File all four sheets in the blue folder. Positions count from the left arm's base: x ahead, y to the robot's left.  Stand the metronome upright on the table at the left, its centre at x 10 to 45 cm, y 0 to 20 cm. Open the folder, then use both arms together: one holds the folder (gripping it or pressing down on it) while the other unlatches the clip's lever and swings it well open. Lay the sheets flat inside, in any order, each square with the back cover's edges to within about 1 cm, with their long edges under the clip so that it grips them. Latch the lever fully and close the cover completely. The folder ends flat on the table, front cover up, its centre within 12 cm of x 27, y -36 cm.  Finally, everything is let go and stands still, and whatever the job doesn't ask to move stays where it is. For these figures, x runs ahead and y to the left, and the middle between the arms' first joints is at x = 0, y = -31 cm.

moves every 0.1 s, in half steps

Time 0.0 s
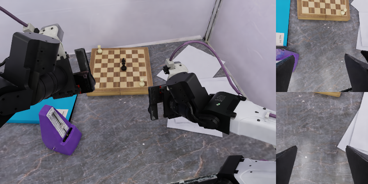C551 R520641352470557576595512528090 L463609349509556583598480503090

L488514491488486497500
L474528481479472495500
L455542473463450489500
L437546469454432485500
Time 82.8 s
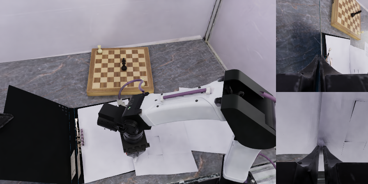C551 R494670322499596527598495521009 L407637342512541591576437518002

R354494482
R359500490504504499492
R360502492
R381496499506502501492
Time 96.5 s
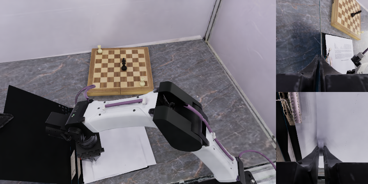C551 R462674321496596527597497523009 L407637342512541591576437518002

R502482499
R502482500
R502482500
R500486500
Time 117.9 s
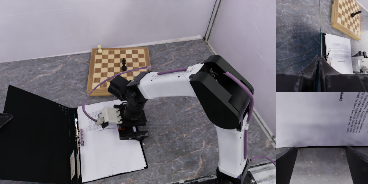C551 R502677343477597498480498598088 L406637342512540591576438518002

R525418491494510492500
R491404504495534503494
R451396532507558514494
R410406551511590523483
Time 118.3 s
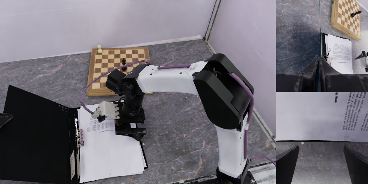C551 R499669341475597493493506600082 L406637342512540591576438518002

R383422559510612527487
R368438562506624526478
R362456562504628526486
R363460569506630526477
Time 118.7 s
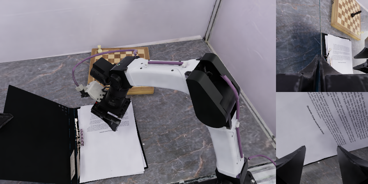C551 R479663345465594504541512590057 L406637342512541591576438518002

R365454577511630525486
R369450578514628526478
R375450578516622526487
R385462561517606523490
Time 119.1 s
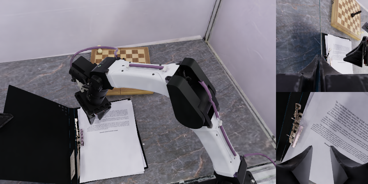C551 R458662350464592519579519558034 L406637342512541591576438518002

R386470549518588519500
R402472541521564515500
R424472536522544513500
R464470539523532507500
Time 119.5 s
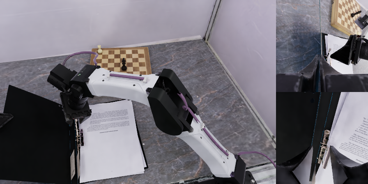C551 R442664349465590526589524539033 L406637342512541591576438518002

R489460549523526505500
R499454557524522504500
R499454557524518504500
R499454555524516504500
